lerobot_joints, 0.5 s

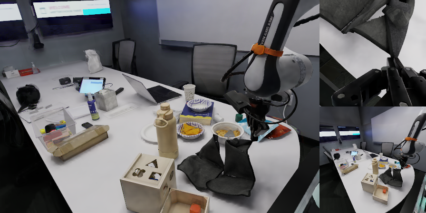R joints -39 0 17 -172 -2 172 108, 286 -114 157, 0 0 -100, 78 -63 0, 6. Camera 15 527 604, 72 -56 -42, -65 -75 -10
{"j1.pos": -39.1, "j2.pos": -0.5, "j3.pos": 16.9, "j4.pos": -171.8, "j5.pos": -1.7, "j6.pos": 171.8, "j7.pos": 108.0, "grip.pos": 7}

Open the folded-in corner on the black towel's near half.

{"j1.pos": -39.0, "j2.pos": 2.5, "j3.pos": 16.4, "j4.pos": -167.4, "j5.pos": -5.6, "j6.pos": 170.2, "j7.pos": 111.5, "grip.pos": 0}
